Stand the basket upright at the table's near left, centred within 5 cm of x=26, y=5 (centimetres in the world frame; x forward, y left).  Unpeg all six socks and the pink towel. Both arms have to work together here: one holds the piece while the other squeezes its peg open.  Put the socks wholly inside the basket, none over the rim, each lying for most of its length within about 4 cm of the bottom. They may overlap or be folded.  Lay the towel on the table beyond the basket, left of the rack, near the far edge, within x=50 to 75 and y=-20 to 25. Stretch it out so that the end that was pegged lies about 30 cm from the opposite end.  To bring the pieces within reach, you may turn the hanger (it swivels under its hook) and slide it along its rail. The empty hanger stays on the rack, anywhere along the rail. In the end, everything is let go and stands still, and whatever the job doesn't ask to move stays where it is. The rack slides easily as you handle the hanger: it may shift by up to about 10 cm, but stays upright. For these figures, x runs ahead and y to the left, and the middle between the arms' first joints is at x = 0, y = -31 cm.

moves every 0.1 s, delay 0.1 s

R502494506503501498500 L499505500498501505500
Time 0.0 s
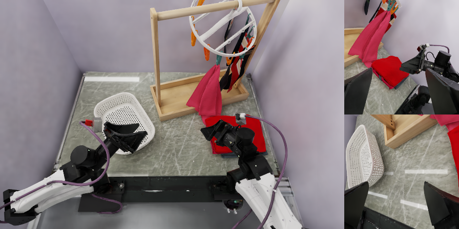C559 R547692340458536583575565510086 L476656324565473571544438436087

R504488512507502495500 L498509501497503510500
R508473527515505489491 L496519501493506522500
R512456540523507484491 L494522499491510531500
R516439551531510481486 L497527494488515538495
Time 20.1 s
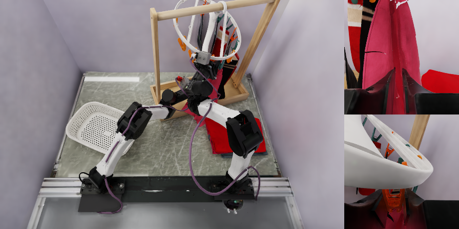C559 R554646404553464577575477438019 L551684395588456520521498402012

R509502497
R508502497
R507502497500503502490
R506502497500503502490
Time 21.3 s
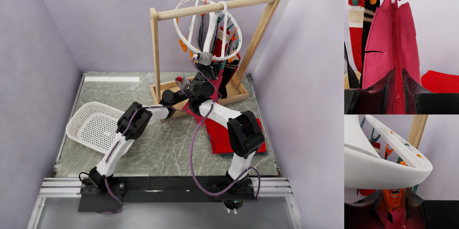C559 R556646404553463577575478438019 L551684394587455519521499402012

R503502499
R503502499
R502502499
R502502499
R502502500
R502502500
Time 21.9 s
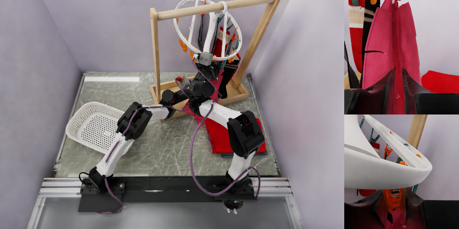C559 R556646403553463576575478438019 L551684394587455519521499402012

R502502500
R502502500
R501502500
R501502500
R501502500499501500524
R501502500499500500524
R501502500499500500522
R495499502499498497500 L500503501
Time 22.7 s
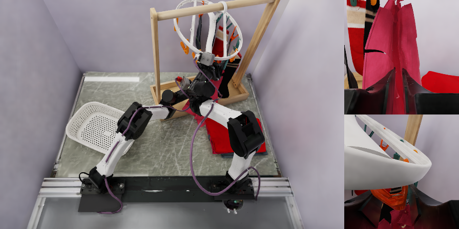C559 R558646403556464575574480436037 L551683394587454519521499402012

R495499502499498497500 L501504500
R495499502499498497500 L501504500
R495499502499498497500 L501504500
R495499502499498497500 L501504500
R495499502499498497500 L501503500
R493500499499496498500 L501503500
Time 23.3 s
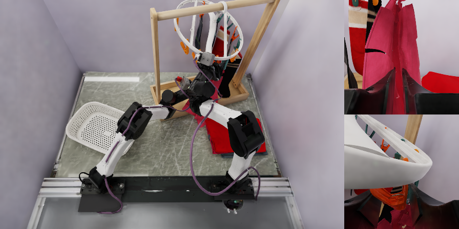C559 R558646403556464575574480435039 L551683394587454519521499402012

R491501496499495499500 L501503500
R486503488500491502500 L500503500
R482503481501488506500 L500502500
R481504472501481511500 L500502499
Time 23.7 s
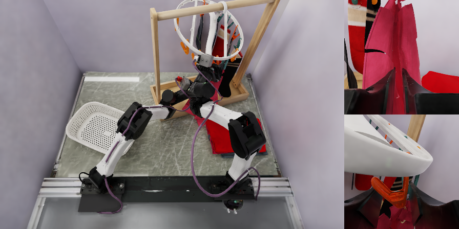C559 R557648402552465578575476439040 L551684394587455520521498402012

R482503468501475515500
R485498467501466516505 L500497498
R488494468501460518500 L500496498
R492495474500457517500 L500496498
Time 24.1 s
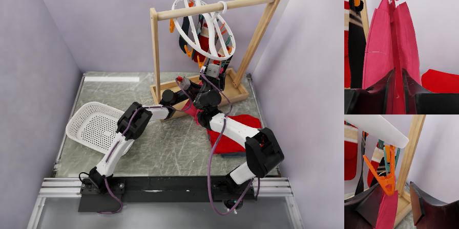C559 R558650390542473587586482453044 L551685395588456521522497402012

R498497479498457516500 L500496498
R497505488495464512500 L500497498
R492510493494471509500 L500501499
R484510499495479507500 L500504500
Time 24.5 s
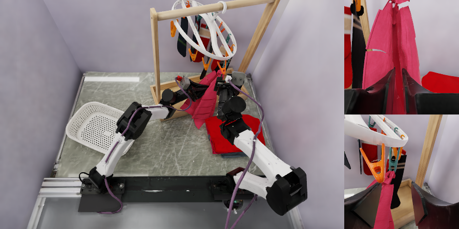C559 R563647381518475595598493480047 L551683395587455520522498402013

R476509503496482505500 L500504500
R470510505497484504500
R471507505498485503500
R474504504499487503500
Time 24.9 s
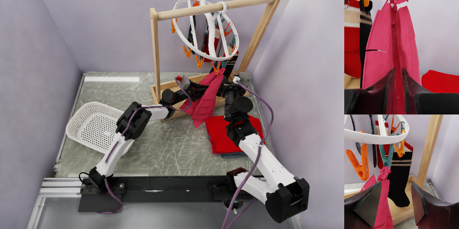C559 R566648380513479597599496486047 L551684395587456521522497402012

R475502504500488503500
R478501503500490503500
R482500503500492502500
R489497501501495501500
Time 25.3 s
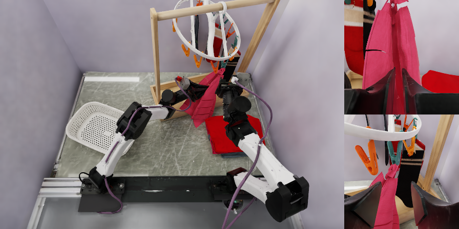C559 R562650381506481598600498493047 L551684395587455521522498402012

R496496500
R499495499
R501495499
R501495499
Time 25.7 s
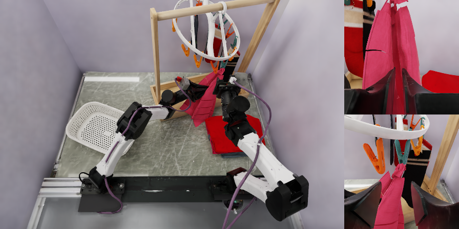C559 R559651381502481598600498497047 L551684395587455521522498402012

R502495500
R502495500
R502495500
R502495500
R502495500
R501496500
R501496500
R501497500
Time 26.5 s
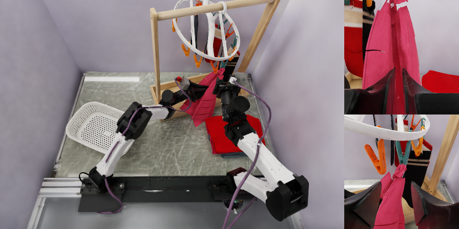C559 R559650381502481598600499498047 L551684395587455520522498402012

R501497500
R501498500
hold
hold
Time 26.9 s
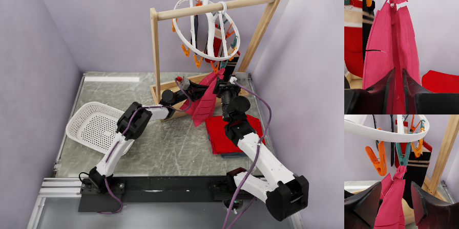C559 R559649381502480598600499498047 L551684395587455520522498402012

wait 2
R504501508501497499500
R507502516502493498500
R512504533504486496500
R513505546506479495500
R502501548507477496500
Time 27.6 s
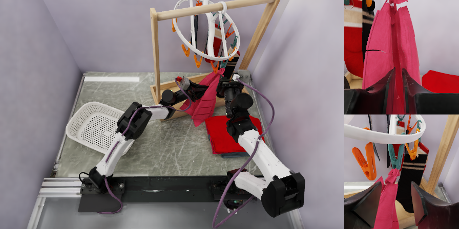C559 R563650385501479598600497498047 L551684395587455520522498402012

R489493543507477498500
R477481533507481500500
R476473528508487501500
R481475519509502497500 L500497499
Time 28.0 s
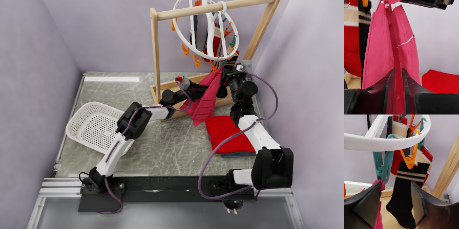C559 R568655402488480597599492510046 L551685395587456521522497402012

R485481512510515493500 L499497500
R492491504508520493500 L500497499
R503495503506522493500 L499496500
R509497502504516496500 L499497499
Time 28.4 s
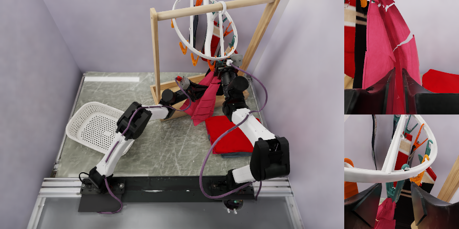C559 R561649408492471595599486504046 L551685395587456521522497402012

R511498501502511497500 L499497500
R510497499502506499500 L500497500
R506496499501504500500
R505497499
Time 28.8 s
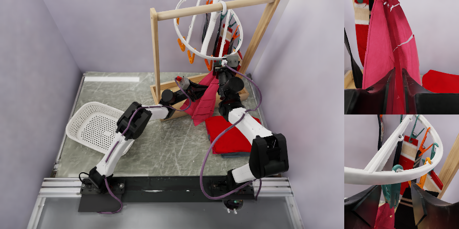C559 R562649409500470595598483495046 L551684395587456521522498402012

R505498499
R504498499
R504498499
R504499499
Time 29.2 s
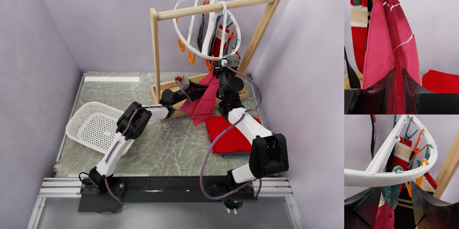C559 R562649408501470595598483493046 L551684395587456520522498402012

R503498499
R503498499
R502498499
R502499499
